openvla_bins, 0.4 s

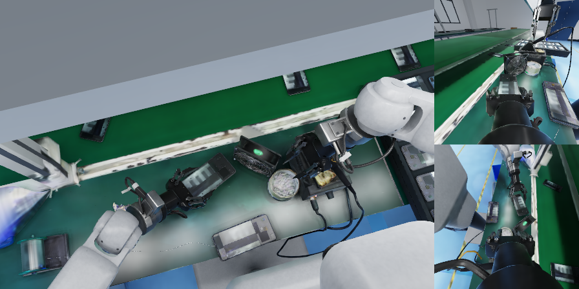R 178 61 881, -40 44 80, -40 -87 28, 40. L -33 96 1007, 64 -33 69, 63 74 -23, 75. Camera 1042, 0 -30 -95

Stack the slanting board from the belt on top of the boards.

126 159 136 135 145 120 117 175 199 115 127 139 163 99
